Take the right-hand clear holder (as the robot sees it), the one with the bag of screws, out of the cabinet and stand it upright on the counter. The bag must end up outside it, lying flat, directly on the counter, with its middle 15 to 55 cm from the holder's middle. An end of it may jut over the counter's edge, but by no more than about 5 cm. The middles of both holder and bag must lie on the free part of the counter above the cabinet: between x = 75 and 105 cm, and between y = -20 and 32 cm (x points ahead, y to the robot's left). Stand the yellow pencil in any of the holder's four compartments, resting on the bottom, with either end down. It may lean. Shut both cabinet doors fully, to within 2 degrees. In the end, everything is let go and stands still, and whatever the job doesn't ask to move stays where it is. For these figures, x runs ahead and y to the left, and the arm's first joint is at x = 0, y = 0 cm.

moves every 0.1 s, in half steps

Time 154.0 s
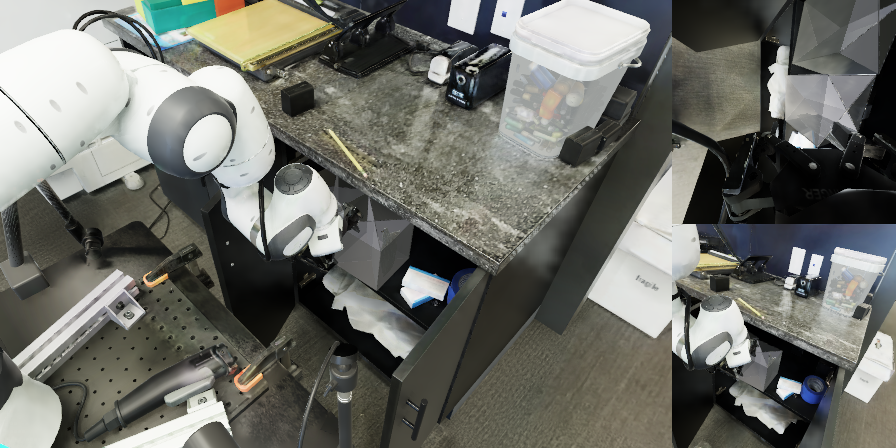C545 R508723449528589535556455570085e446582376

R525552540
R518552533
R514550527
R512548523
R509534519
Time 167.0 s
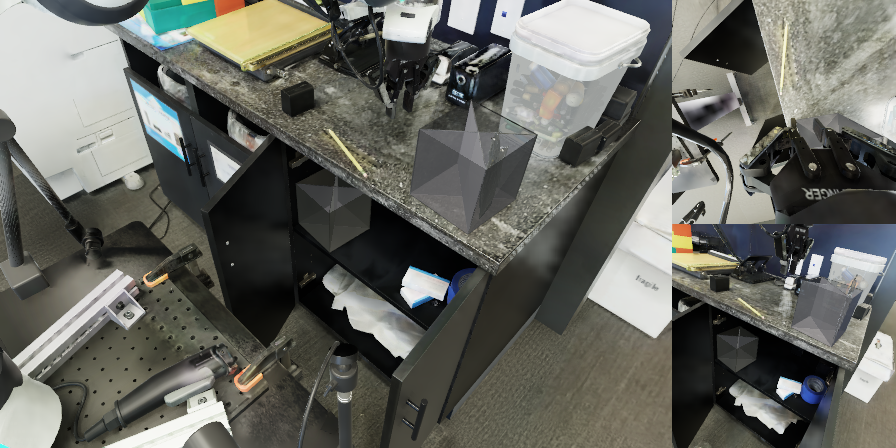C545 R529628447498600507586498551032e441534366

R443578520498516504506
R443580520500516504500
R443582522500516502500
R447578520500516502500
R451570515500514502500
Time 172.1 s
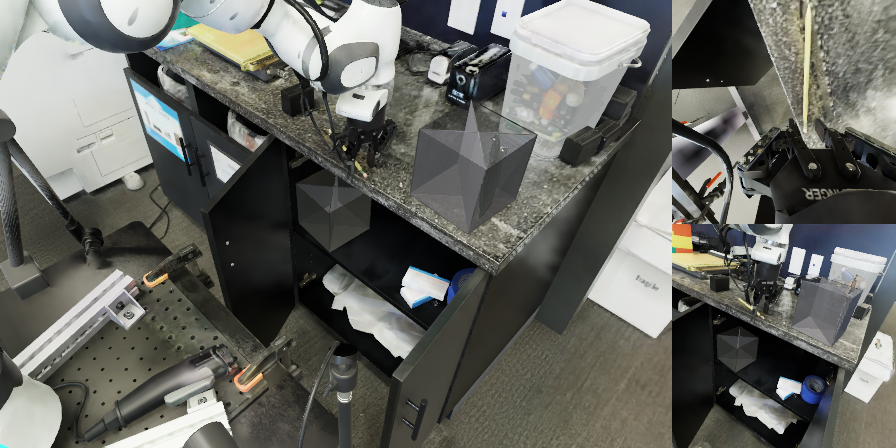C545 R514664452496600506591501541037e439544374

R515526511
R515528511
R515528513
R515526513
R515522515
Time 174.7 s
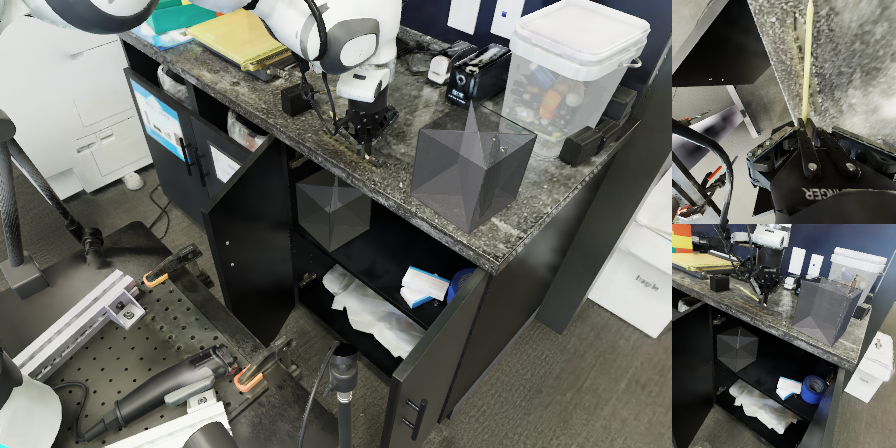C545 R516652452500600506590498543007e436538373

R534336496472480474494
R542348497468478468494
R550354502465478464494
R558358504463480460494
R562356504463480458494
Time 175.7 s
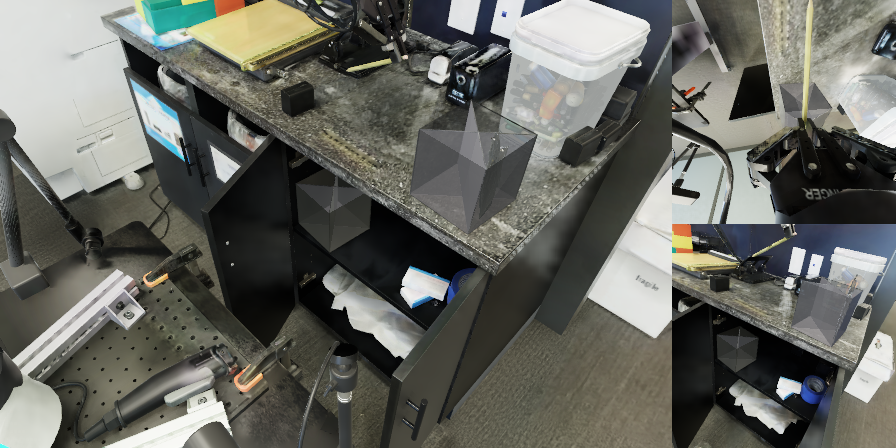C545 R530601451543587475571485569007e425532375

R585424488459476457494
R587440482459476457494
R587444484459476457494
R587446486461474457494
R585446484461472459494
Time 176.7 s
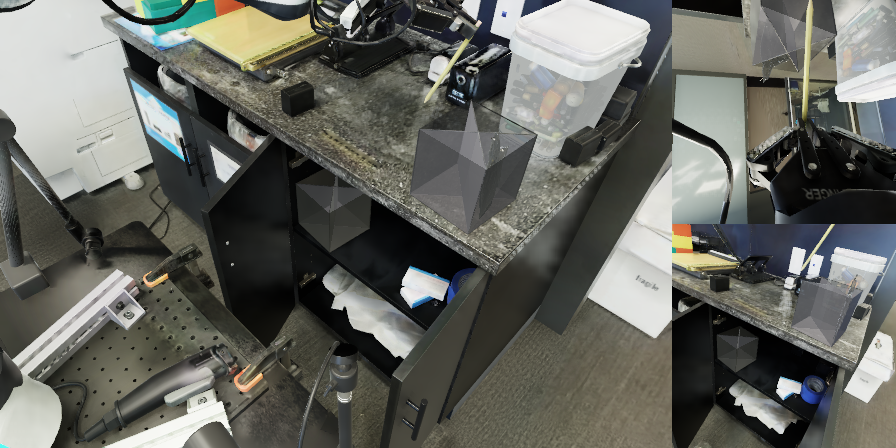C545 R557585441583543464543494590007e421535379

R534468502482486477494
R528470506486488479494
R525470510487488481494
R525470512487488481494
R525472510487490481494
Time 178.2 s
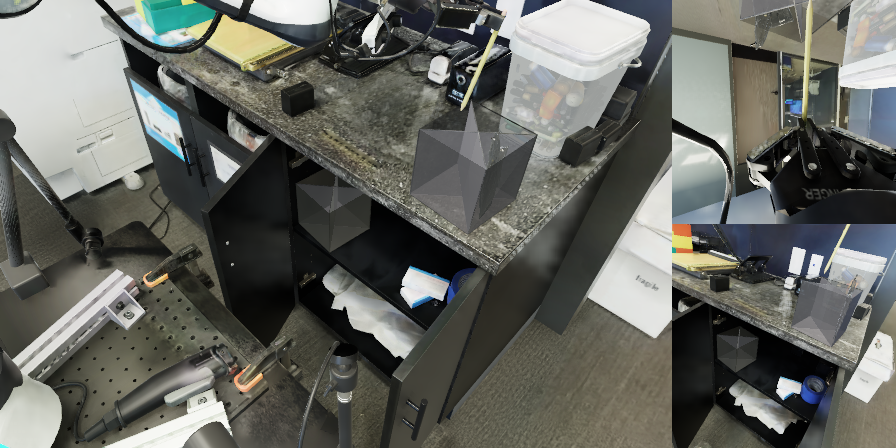C545 R564580438591525468533500594007e419536380

R507488516498496494494
R507492512
R505494508
R504498504
hold
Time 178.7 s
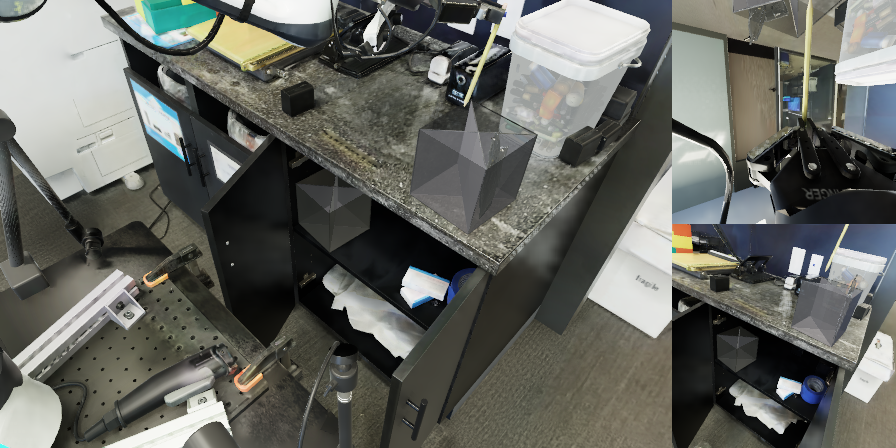C545 R565579440593522469531501595007e420537381

hold
R504500498
hold
hold
hold
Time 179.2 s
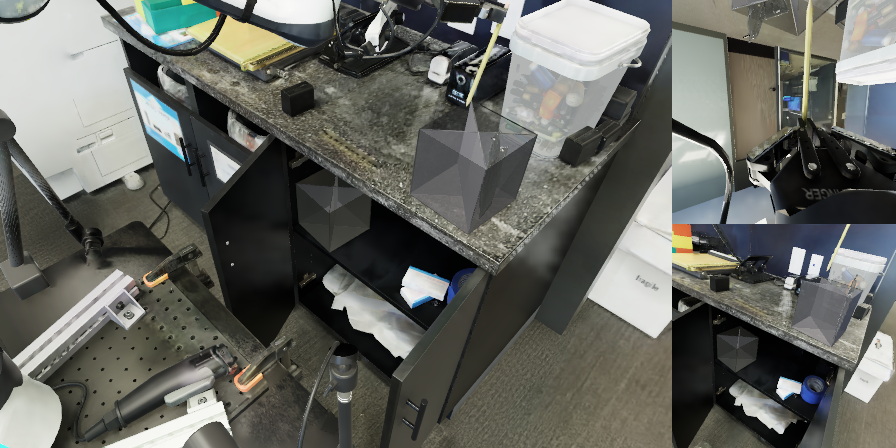C545 R566578439593522469532500595007e420537381

R498504500
R496504500
R496504500
R496504500
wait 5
R494526498500504502494
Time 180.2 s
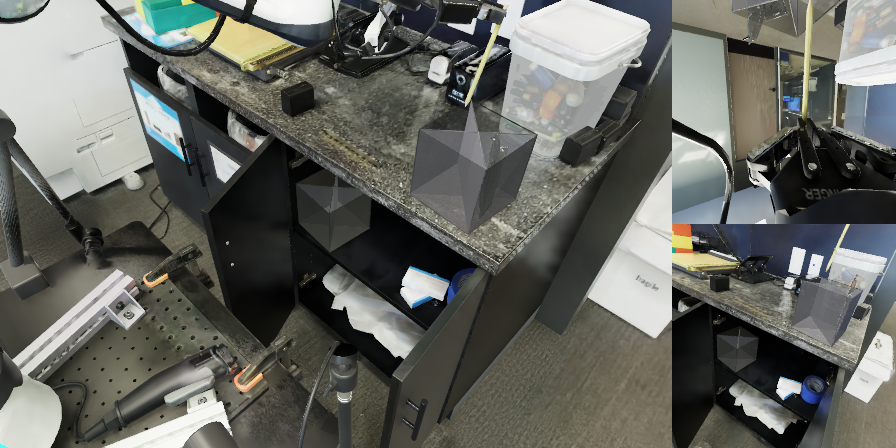C545 R565579440593522469531501595007e420537381

R490552501500506502494
R486580501500506500494
R486596503502506500494
R488588501
R490588499
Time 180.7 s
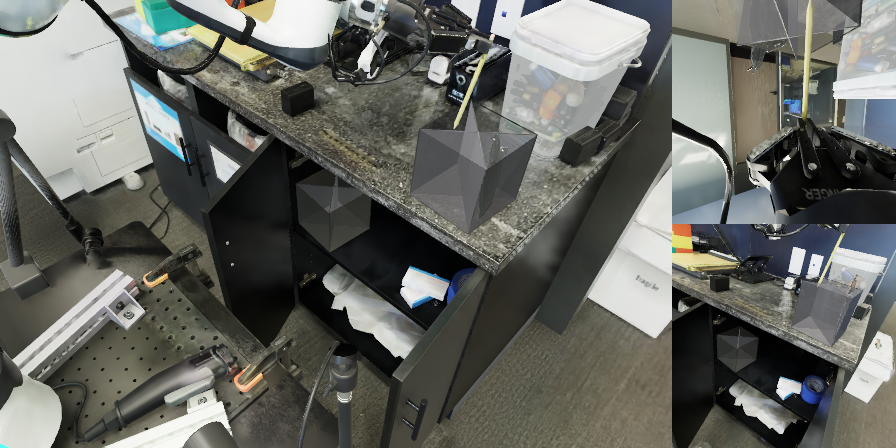C545 R563593441592523468533501595007e420542383

R490586499
R490574499
R490580501
R490584501
R490576503
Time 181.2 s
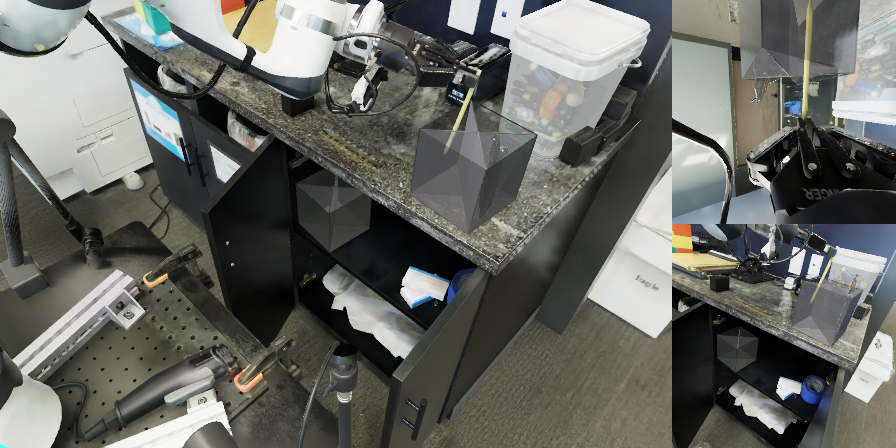C545 R561609441592523467533501594007e420549386

R492572503
R494566504
R496556506
R498550506
R500532504
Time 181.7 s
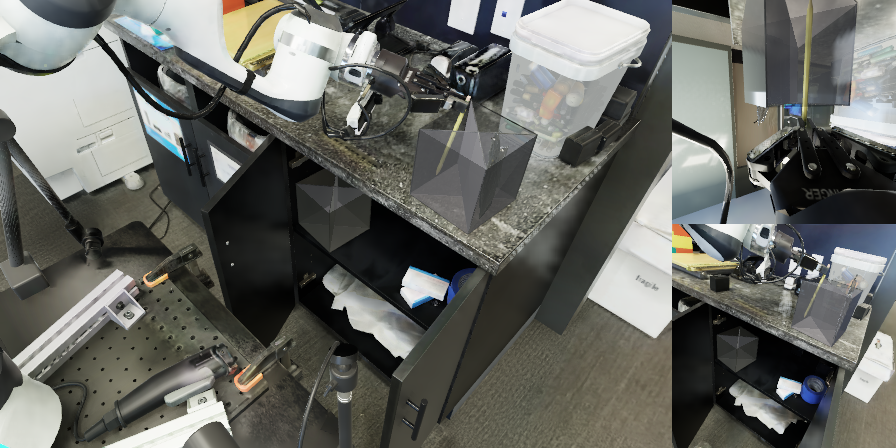C545 R559620441592523468533502594007e421555388

R502518502
R502508502502504498524
R502502502502504498524
R500500500502504500522
R500500500502502500512
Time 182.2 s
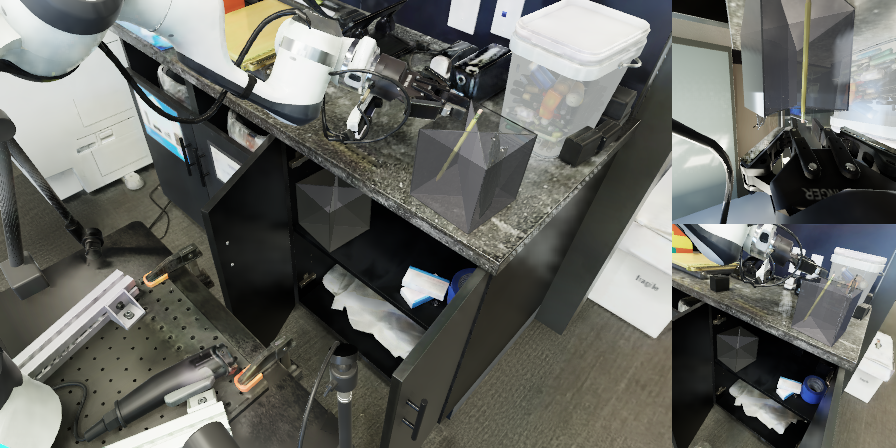C545 R559622442592523467534501594029e421557388

hold
hold
hold
hold
hold
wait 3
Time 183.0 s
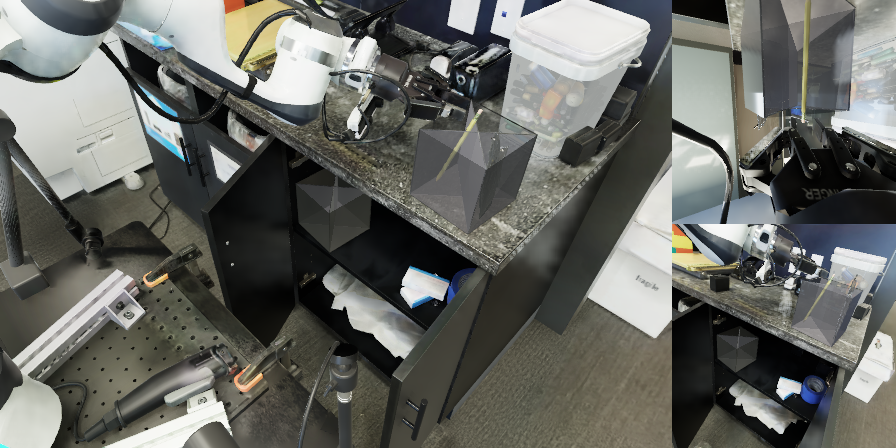C545 R559622441591523467534500594031e421556388

R470476508498498502500
R443452514498496504500
R442442496497486516500
R448444468494478528500
R463454436493470541500
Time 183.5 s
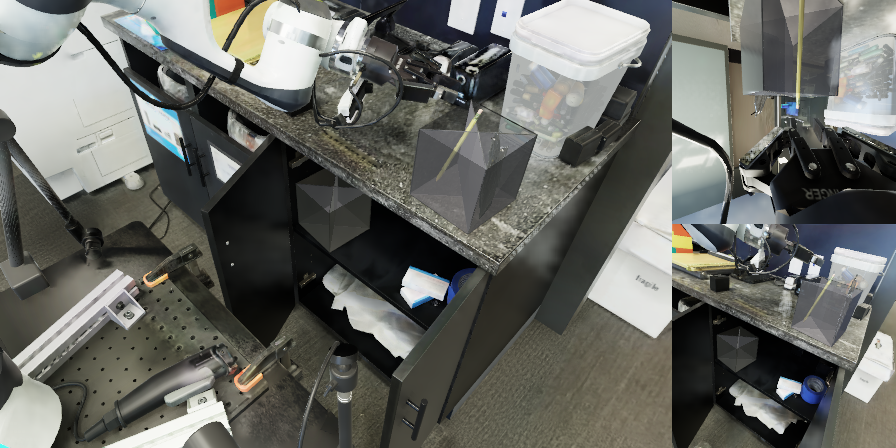C545 R555614444593525472529503596031e417549387

R476466415493464547500
R475476407494462551500
R467484408494460555500
R460488415494458555500
R456488423494456555500
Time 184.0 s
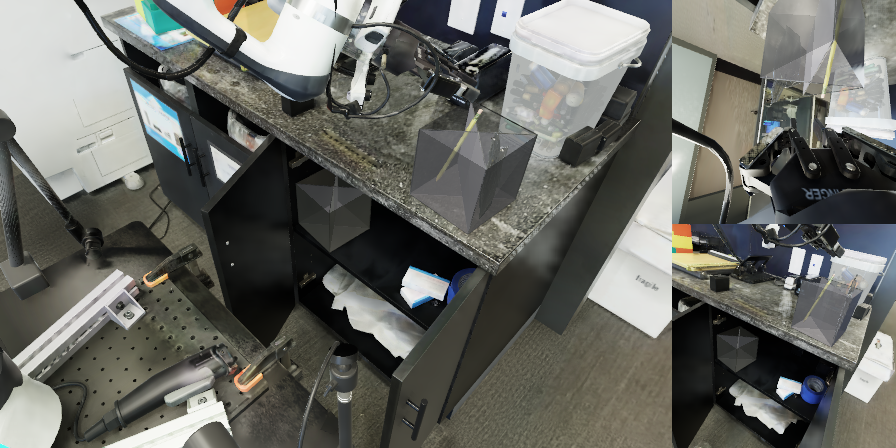C545 R559606430588546487507513599031e419527374

R455486429494456553500
R451484435496456552500
R452484441498456552500
R452482447498454552500
R457486463498454550500
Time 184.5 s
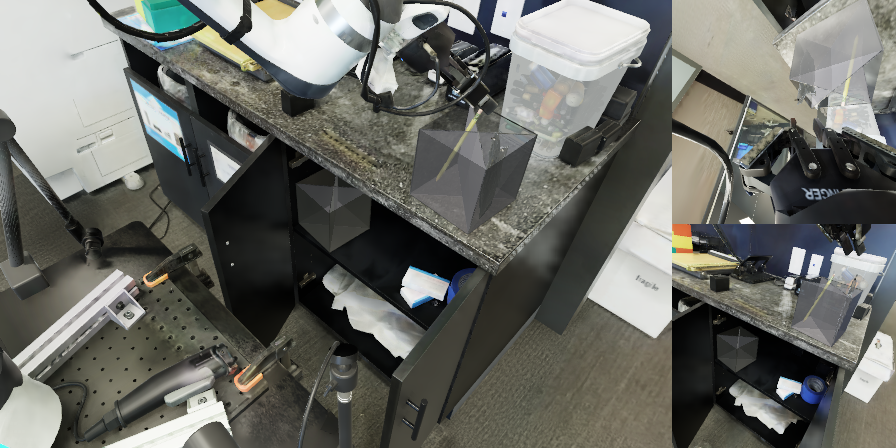C545 R560604416571570501482517597031e428514355

R464492476499452548500
R471498488499452544505
R477504492497452544505
R484504495495456540506
R488496503494460534500
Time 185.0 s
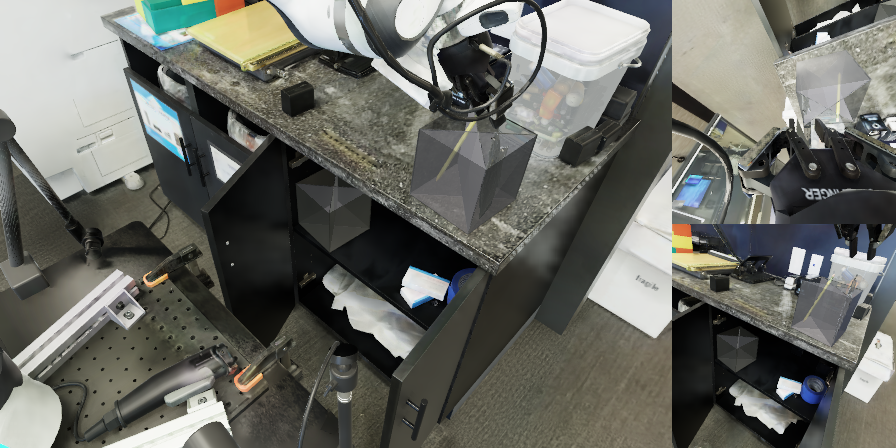C545 R560605409546587515455508589037e436511341

R493494509496466528500
R497496514496470524500
R503502514496472522500
R507504514496474522500
R507504514497478520500
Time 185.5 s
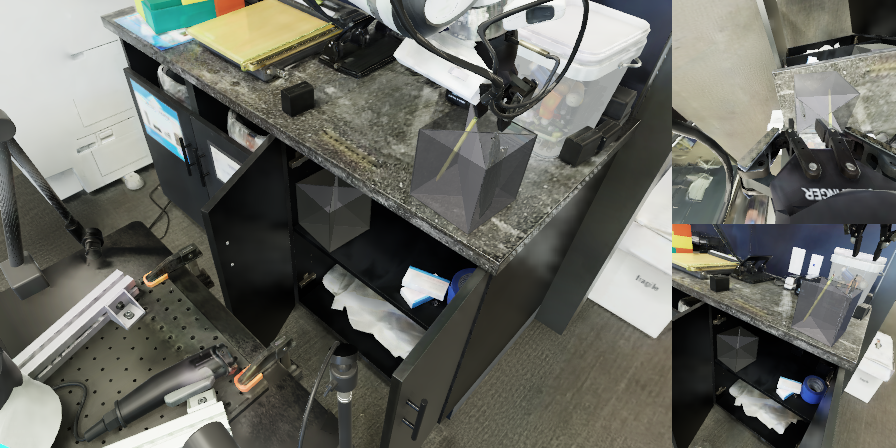C545 R560605407529594518440503580037e441513338

R505500516499484512500
R501498518500490506500
R495496520502494504500
R491496519
R491494517
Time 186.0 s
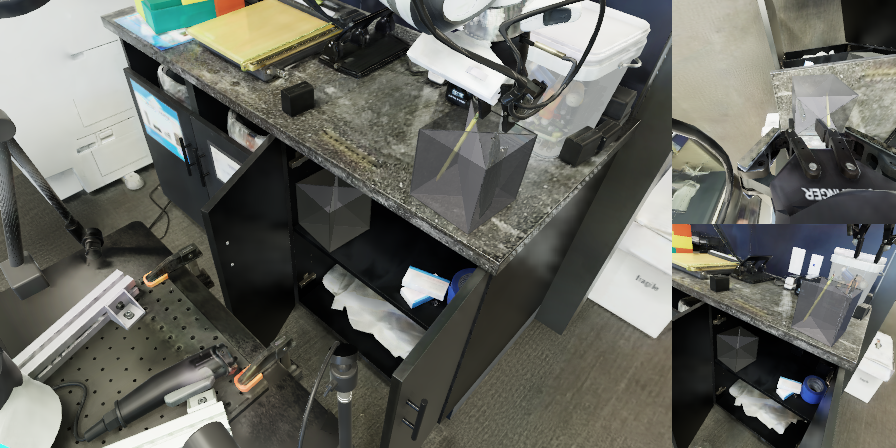C545 R561606408524595519437500578037e445516338

R493494513
R494496506
hold
hold
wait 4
R509526511496498502500
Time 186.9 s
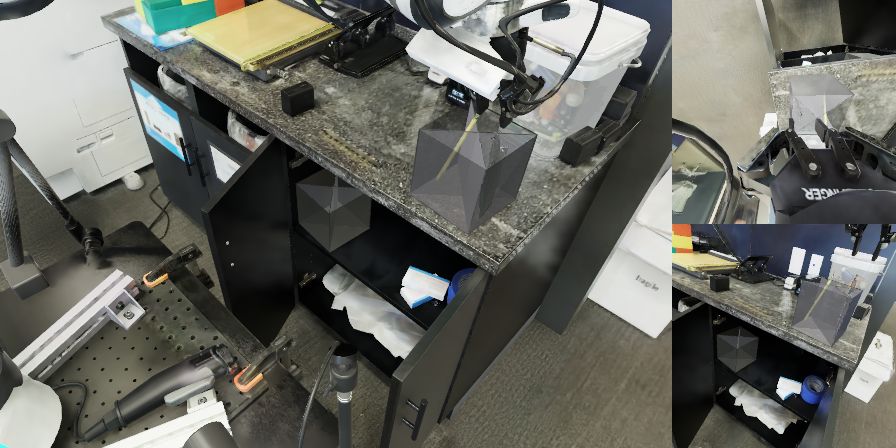C545 R561605410523595520436499577037e445516339

R518550523494498504500
R528570532494498504500
R539582539492498505500
R537576536494498502500
R534564528494498498500
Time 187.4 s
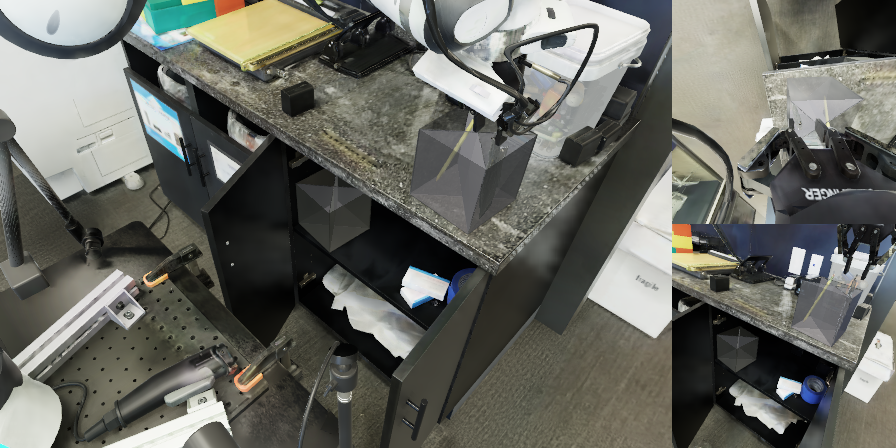C545 R563617414518597519435497576037e451524342

R529550520494500496500
R525540514494500494500
R523524508494500494500
R520512505496500494500
R518504503495500492463
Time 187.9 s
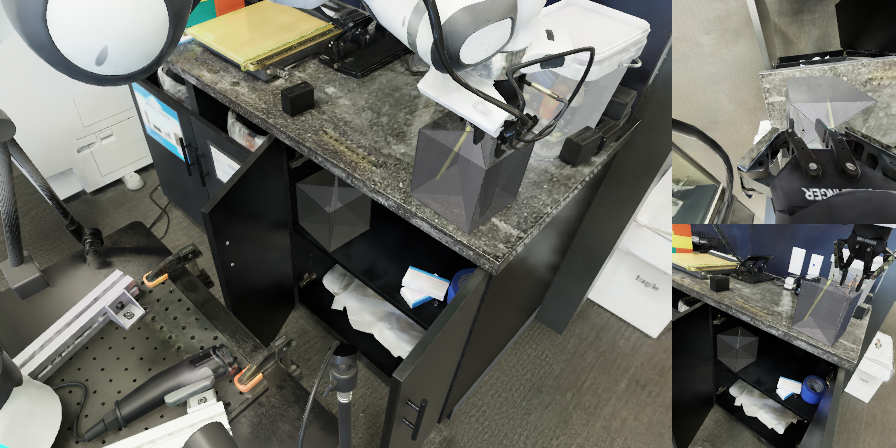C545 R565624416516597519435496576036e455529344

R516500501495500492463
R514498501495500492466
R514498499495500492476
R512500501496500494485
R508502501496502494495
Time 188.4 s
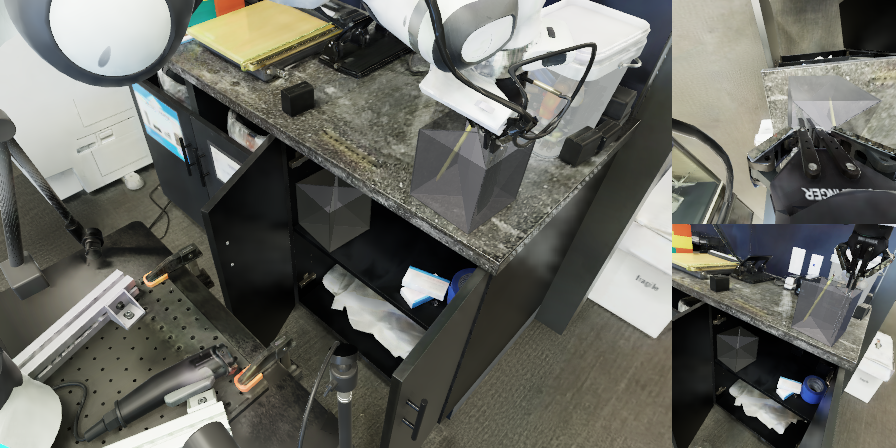C545 R566624416518597517434499575006e455529345

R506502502498502496495
R504502502500504498495
hold
hold
hold
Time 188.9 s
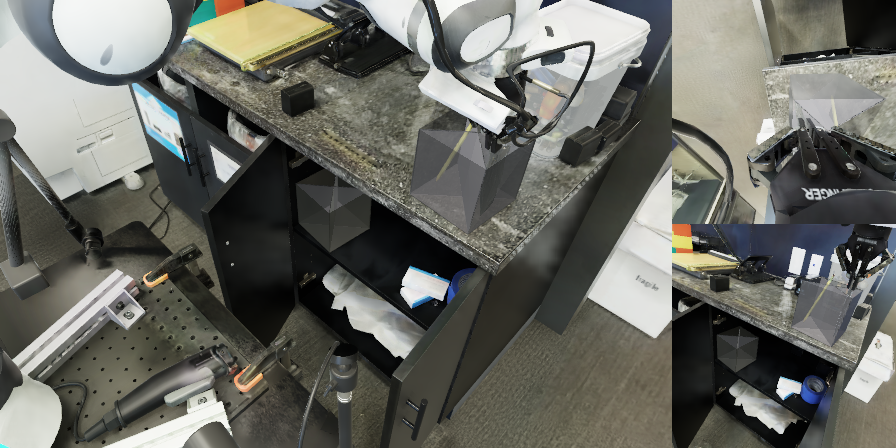C545 R567624416520597517435500576006e455530345

hold
R500472498
R500444500
R498410498
R492384495
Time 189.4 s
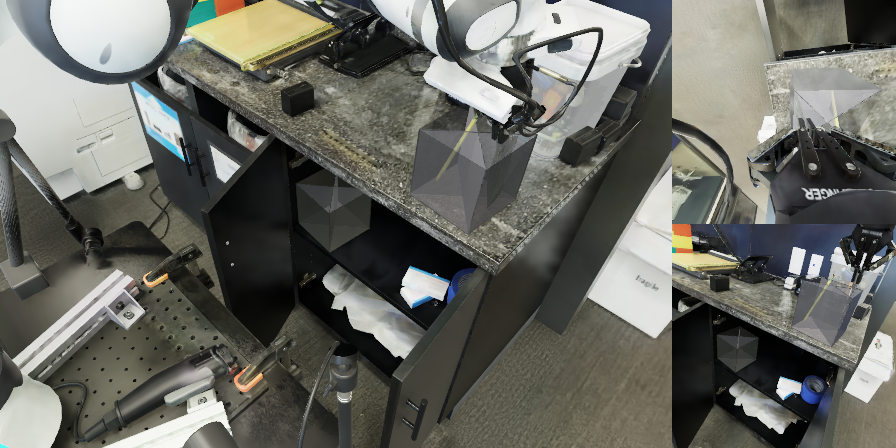C545 R569618417522596518435501576006e454529345

R483362493
R481350491
R479346491496498506495
R477350494496498506495
R480354495498498506495
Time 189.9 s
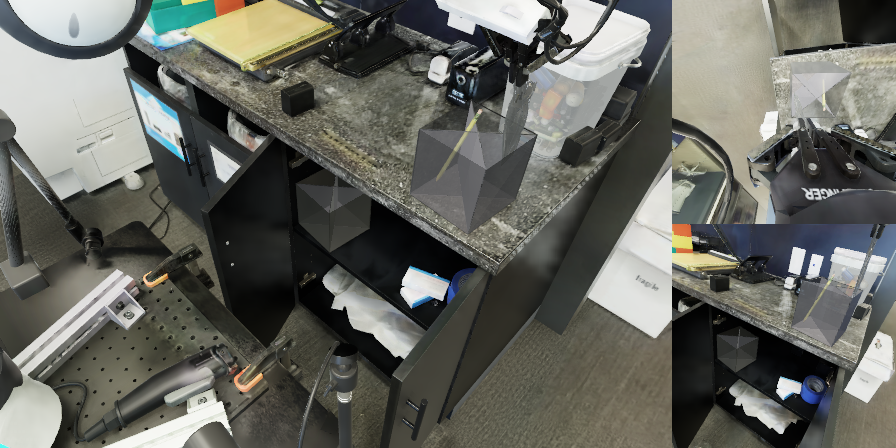C545 R569591417522596517435501576006e451524344

R482358495
R484400495
R484442497
R486480499
R484498499498498506496
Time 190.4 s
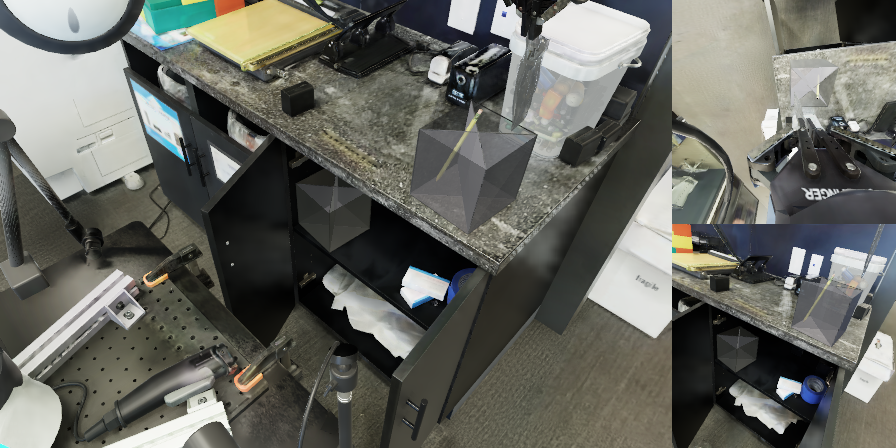C545 R568575416522596517436501576006e450523343

R486502499498498506496
R486500499
R490498501
R494496502
R496498502
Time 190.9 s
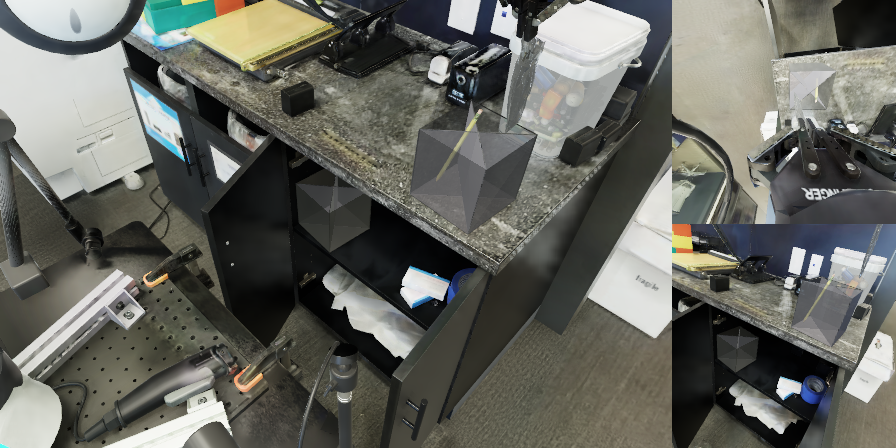C545 R567576416520597516435501576005e450524344

hold
hold
hold
hold
hold
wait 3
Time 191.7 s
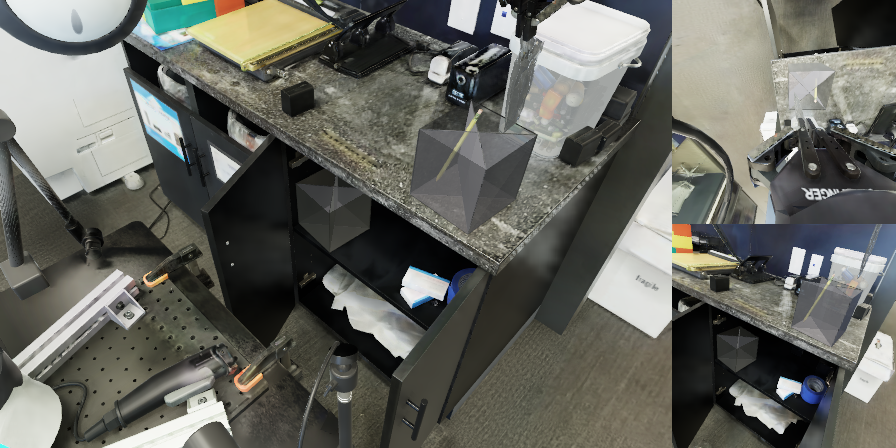C545 R567576416519597517435500576005e450524344

hold
hold
hold
R479498519495494492496
R457498539493490486496
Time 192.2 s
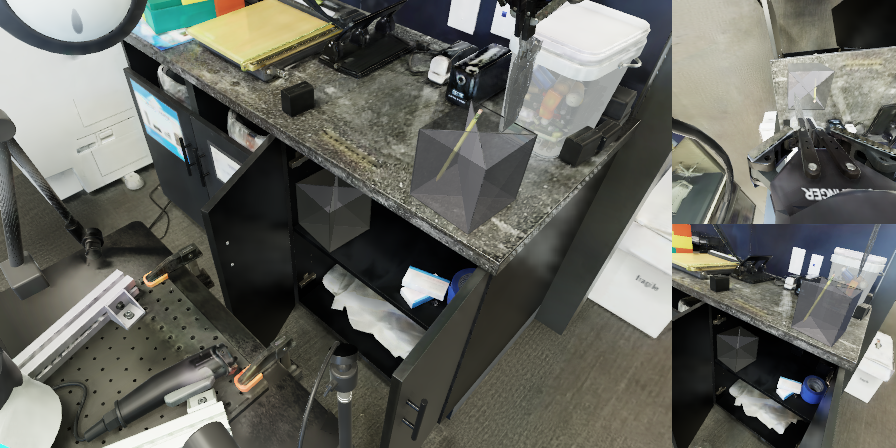C545 R566576418519597517434500575005e450523344

R436496555489486481496
R441496540489488481496
R432496533486490479496
R432496527486490479496
R424496529484490475496
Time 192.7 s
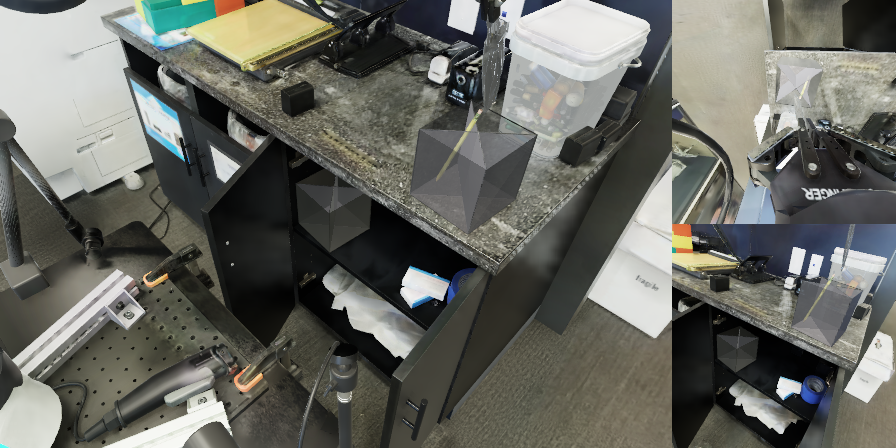C545 R556575430527595515427510567005e443518347

R435498519486494479496
R431498523486492479496
R430498525486490477496
R426496531486488475496
R437498522488492479496
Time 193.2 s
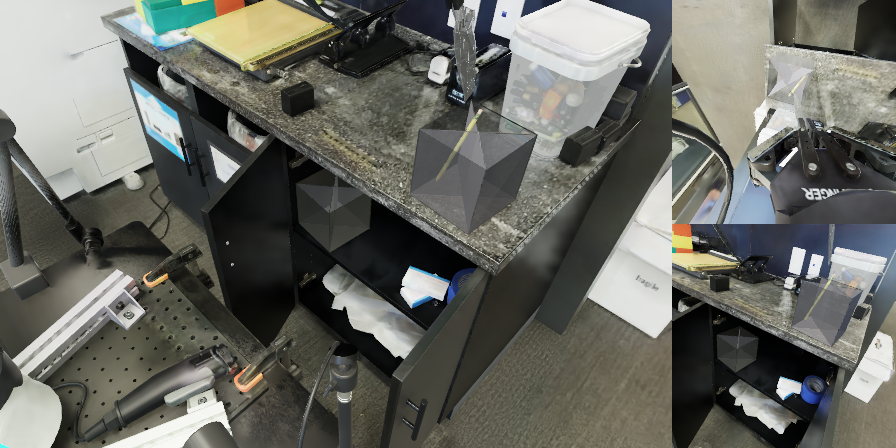C545 R544575440536593511423522559005e435513348

R436500527490492477496
R436502529488490475496
R430506537488488473496
R431526543488486473496
R439542544488486475496
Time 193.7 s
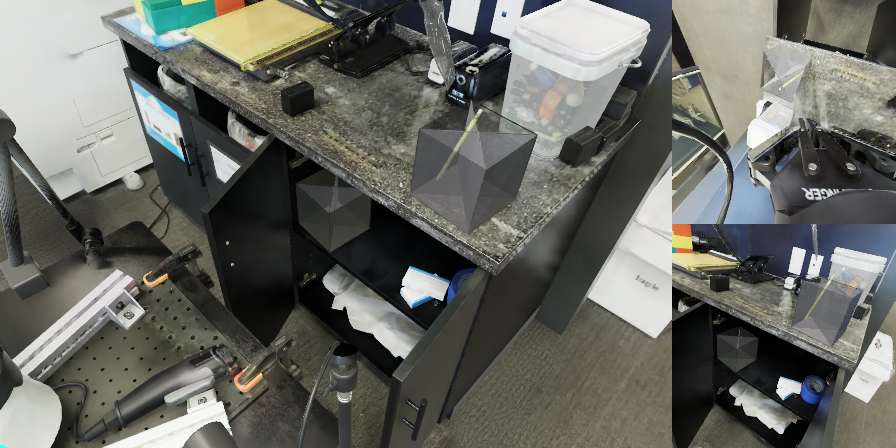C545 R533576450546589508422536551005e429511350

R449556542490486475496
R459566539490486475496
R465572543492486474496
R467578546492486476496
R474560536495488482496
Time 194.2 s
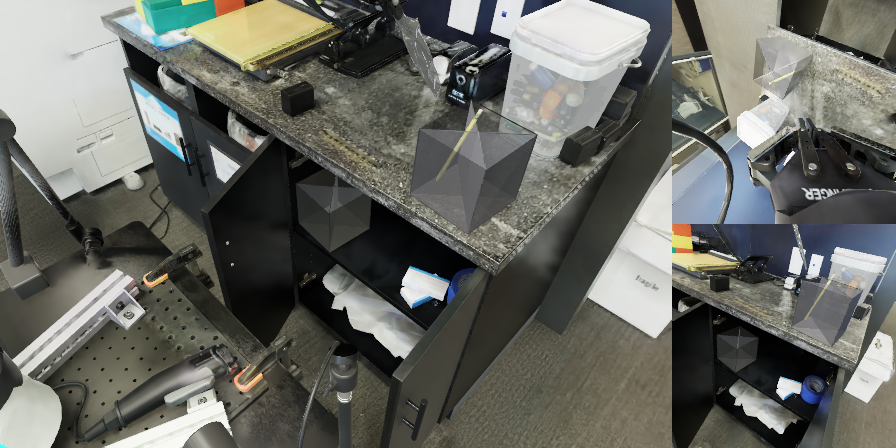C545 R526589459555583506423549541005e427513355

R475560538495488482496
R475560542495486480496
R471568548494484478496
R473558542497488482496
R471562544497488482496
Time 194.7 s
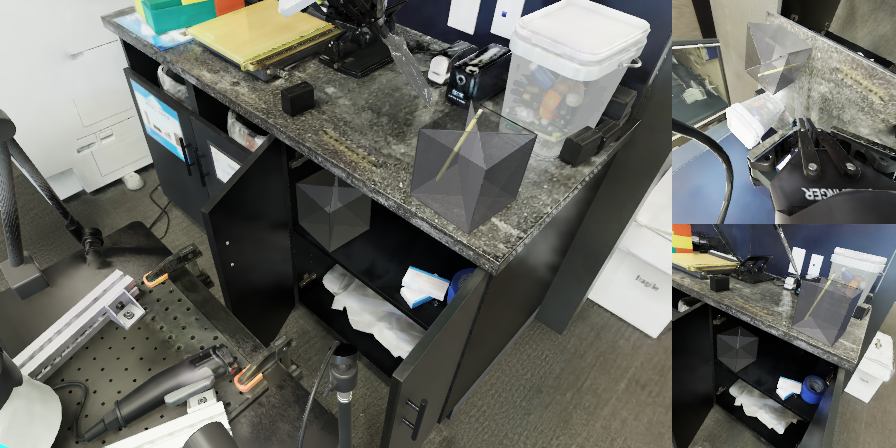C545 R522600466562578506425557532005e426517361

R473562546497486480496
R472566554494484478496
R477554546497486484496
R475558550497486484496
R480560556497484482496
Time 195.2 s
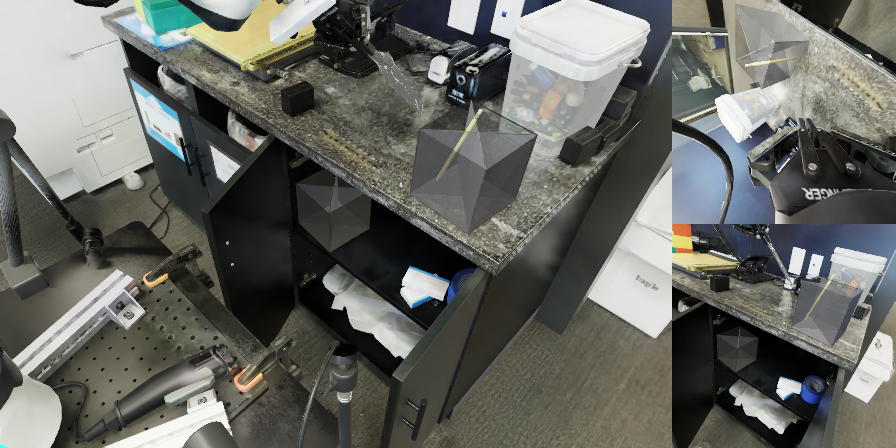C545 R517611472568573506428565524005e425523368

R478568562496484478496
R482554551499486482496
R489564543499486484496
R498572534499486484496
R504564526499486486496
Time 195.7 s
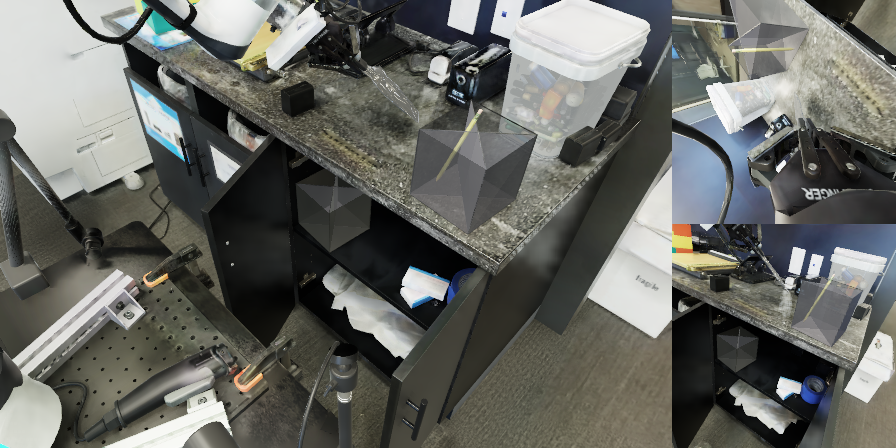C545 R515623478574567508433572516005e424530374

R509576517499486486496
R513582511501488488496
R509562509501490490496
R503550512504492494496
R497540514504492494496
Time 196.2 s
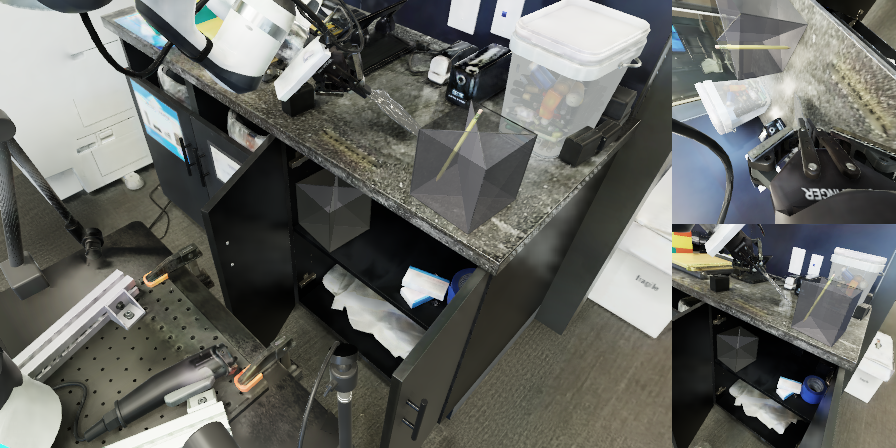C545 R518636478577564508436576512005e425537378

R495526516506492496496
R493518515506492496496
R493512513506494498522
R491506513504494498522
R491504511504494498520
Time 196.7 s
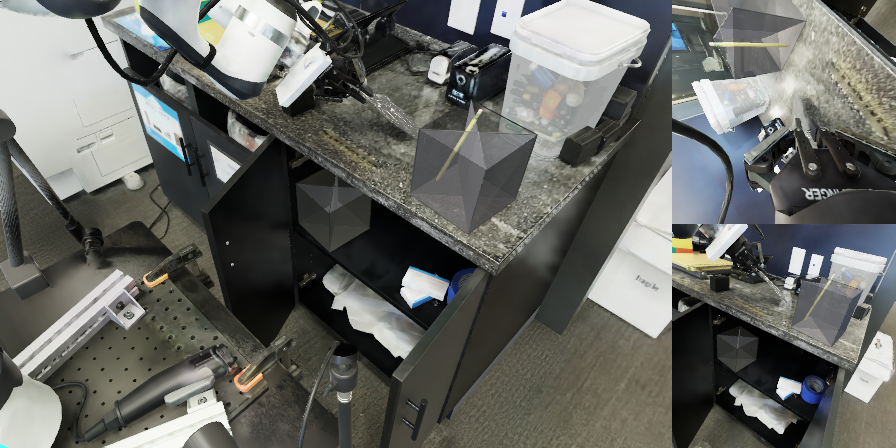C545 R518638478577563509436576511020e425539379

R491506511504494498511
R491506509504494498500
R492508507
R494506502
R496504498
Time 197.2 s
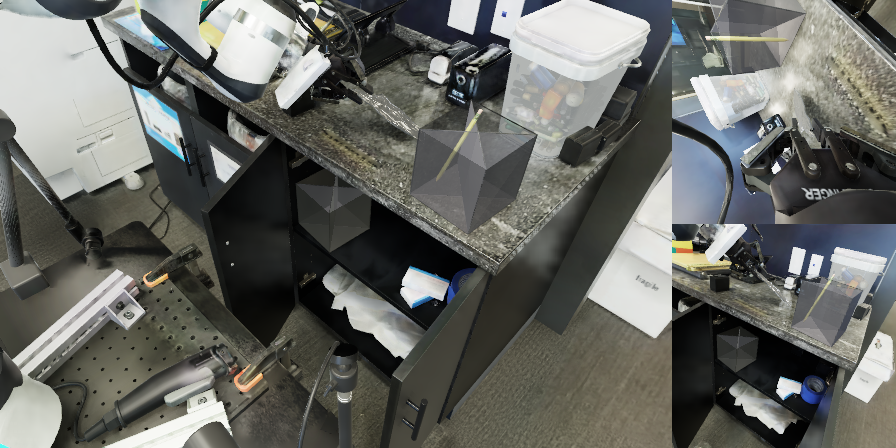C545 R517639480578562512437577511027e425539380

R496500496
R498500496
R498500494
R498500494
R488520497
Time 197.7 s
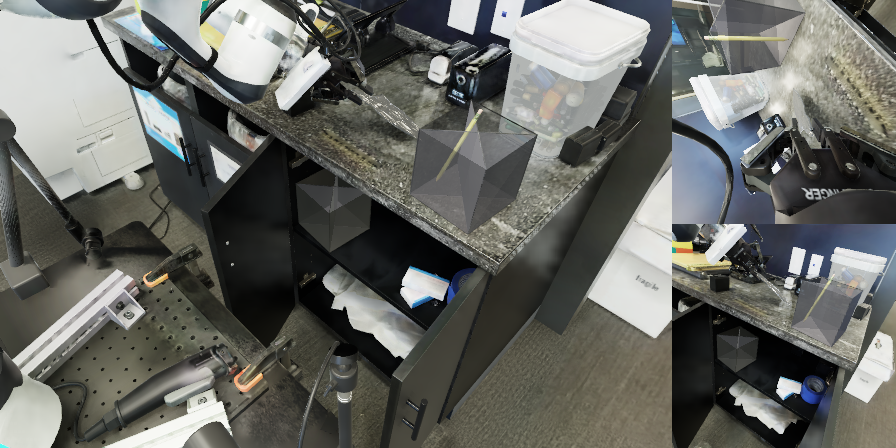C545 R517639480578562512437577511027e425540380

R478540500
R470560502500500502506
R468572506500500500506
R472576508500500500506
R479572510
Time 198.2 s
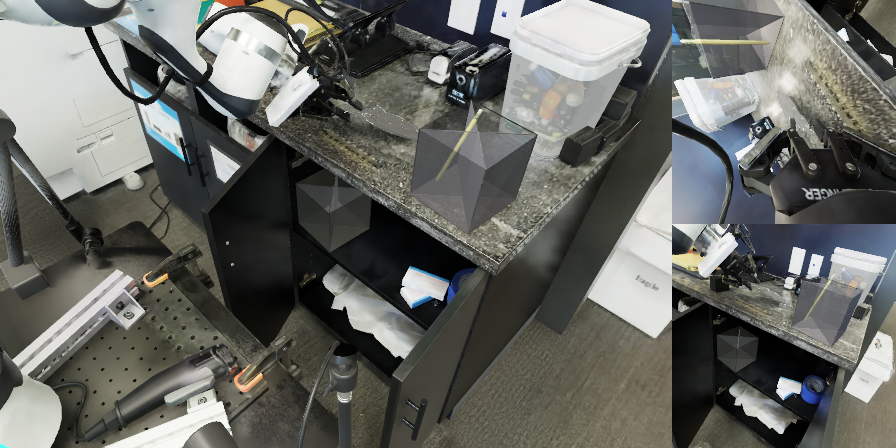C545 R511650479577563512436576511034e423543382

R483564511
R487556515
R471538522
R454522527
R438506530
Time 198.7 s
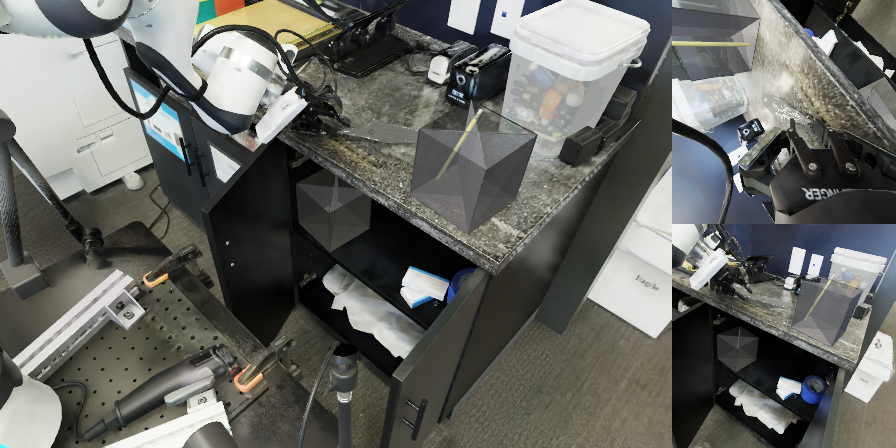C545 R504659480576563513435576511034e421547385

R430496529
R435460519
R440424508
R456384497498506498500
R465356488496508500500
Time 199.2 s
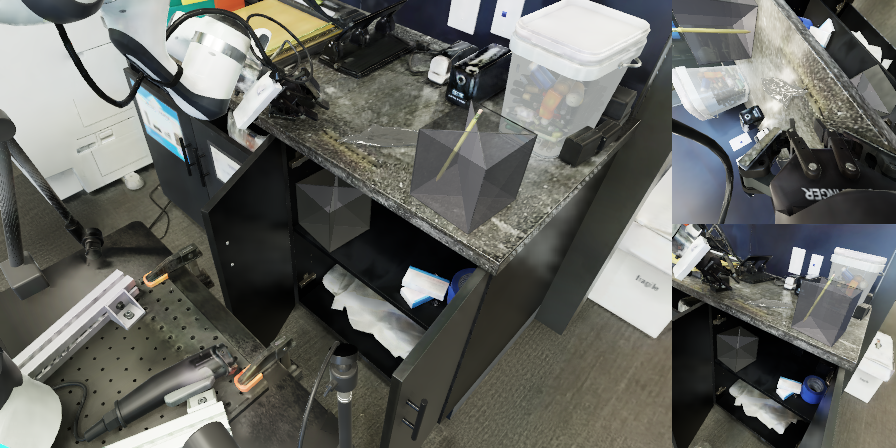C545 R493650487578560516438577512034e415543385

R476390478494508502500
R480434471492506505500
R484478469490506507500
R488502471490506507500
R488506477490504505500
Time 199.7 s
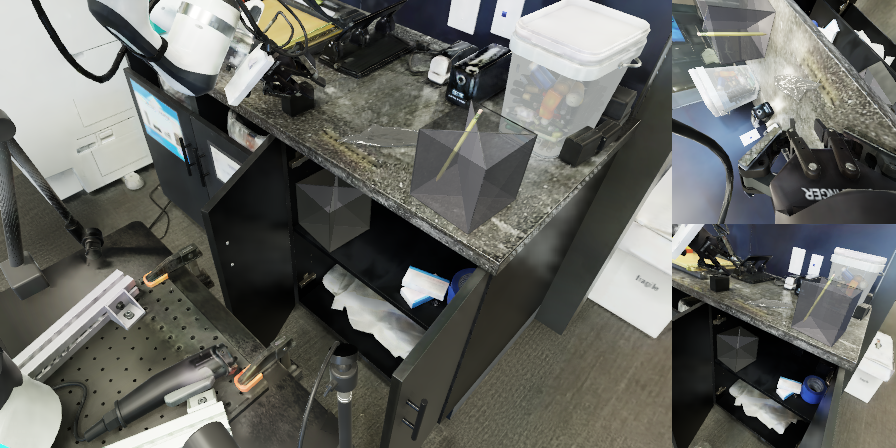C545 R492639486578560515438577513034e413535381

R491502481492504505500
R491498487494504504500
R495494492
R500494496
R504496498
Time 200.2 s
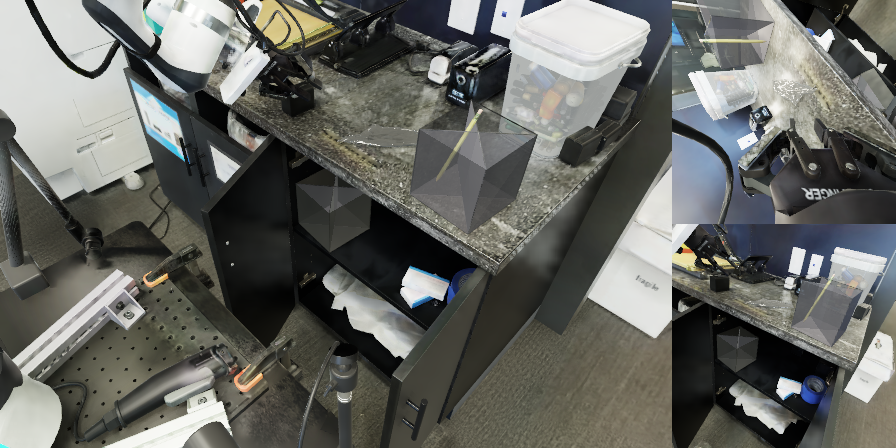C545 R490639484577562512437576511034e413534381

R504500498
hold
hold
R498502504
R498502504
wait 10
R484510495505512508500
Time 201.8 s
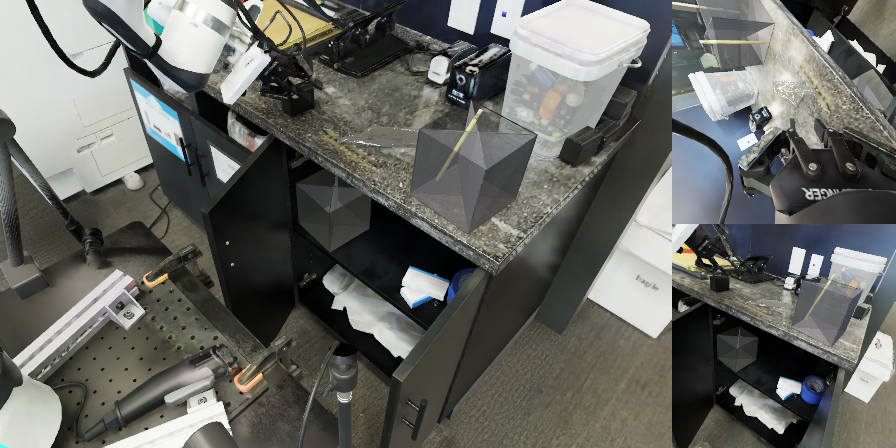C545 R490639484577563512436576512034e414534381

R465518486507524518500
R448526480512534525494
R440528476512540529494
R440526474512542531493
R444522472512542531500
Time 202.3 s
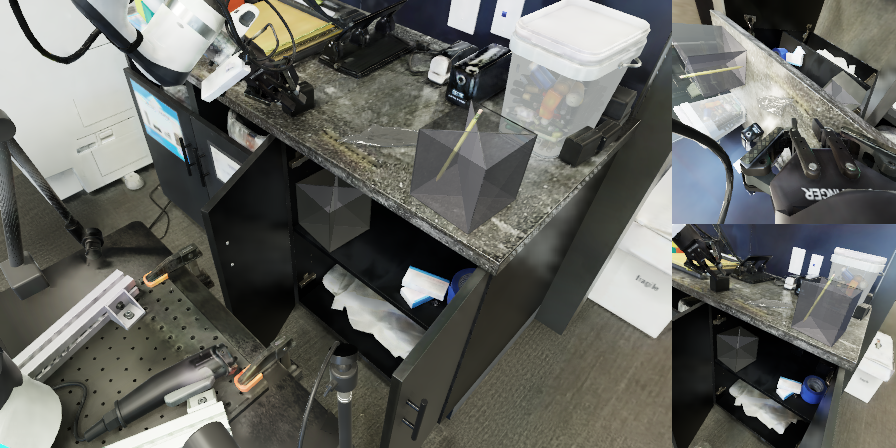C545 R480645481567574502429563530027e413534381

R446520470512544531495
R446518470512544531500
R444518468512544531494
R442518468512544531500
R441520466512544531495
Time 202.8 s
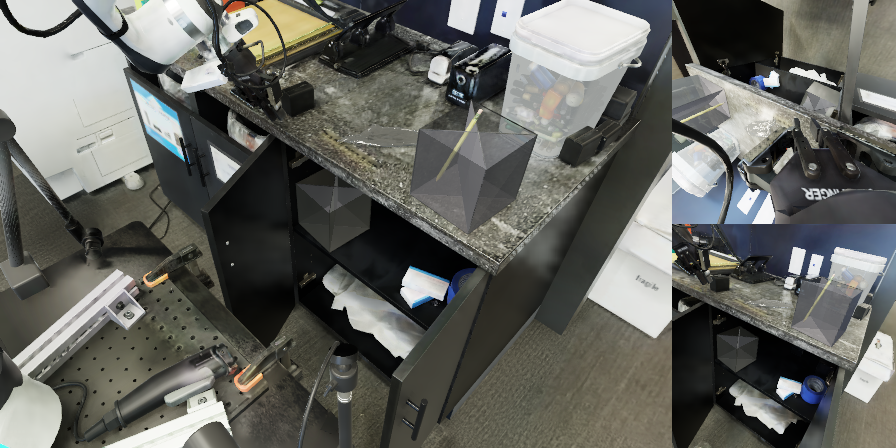C545 R469650477550587494428545553020e415533380

R439520464512544531500
R437520460510544531500
R435520458510544533500
R435518456510544533495
R435518458512544533495
